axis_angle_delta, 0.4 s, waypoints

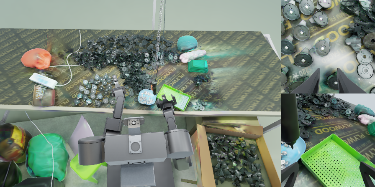R 441 -233 100, 93 -1 -37, 10 -95 28, 99. L 532 123 87, 55 10 -83, 20 -98 2, 27. Camera -172 -28 1278, 49 -2 -87, -6 -100 -2

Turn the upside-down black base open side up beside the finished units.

right position: -0.1 0.0 -0.3
left position: 4.0 -5.0 -1.1; rotation: -0.12 0.96 0.24 12.8; gripper: 2.8
